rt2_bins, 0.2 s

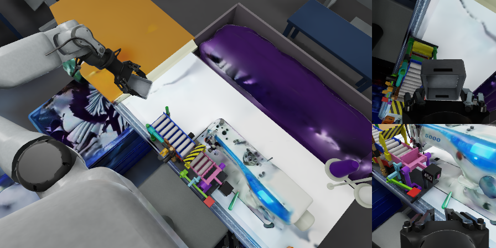R 203 -197 123, 55 51 -66, 68 -74 0, 23. L 324 393 278, 31 -48 -82, 88 47 6, 68. Camera 137 -34 1086, 24 25 -94, 73 -69 0

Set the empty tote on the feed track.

0 128 128 128 128 128 128 188 123 89 115 124 132 94 178
